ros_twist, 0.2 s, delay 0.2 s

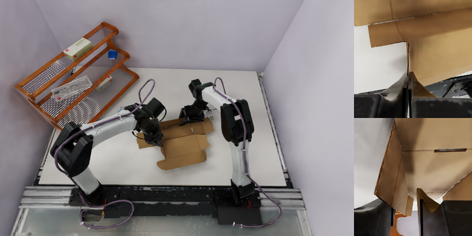R 364 -66 31, -13 31 -94, -97 -24 5, 28. L 217 35 86, 11 -32 -94, 23 -91 34, 2. Camera -184 1 969, 52 -4 -85, 0 -100 5

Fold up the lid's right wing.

right_twist: {linear: {x: 0.002, y: -0.030, z: 0.091}, angular: {x: 0.00, y: -0.01, z: 0.02}}
right_gripper: {position: 0.028}
left_twist: {linear: {x: 0.000, y: 0.000, z: 0.000}, angular: {x: 0.00, y: 0.00, z: 0.00}}
left_gripper: {position: 0.000}
